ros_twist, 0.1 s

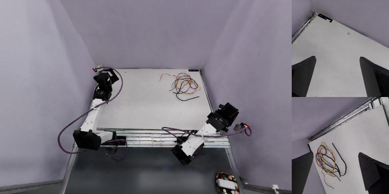R 117 -446 249, 30 -68 -67, -66 36 -66, 84. L 390 313 323, 93 29 -22, 34 -90 27, 84. Camera -192 13 966, 53 3 -85, 1 -100 -3

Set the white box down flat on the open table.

right_twist: {linear: {x: -0.169, y: -0.029, z: -0.051}, angular: {x: 0.43, y: -0.09, z: -1.20}}
right_gripper: {position: 0.084}
left_twist: {linear: {x: 0.000, y: 0.000, z: 0.000}, angular: {x: 0.00, y: 0.00, z: 0.00}}
left_gripper: {position: 0.084}
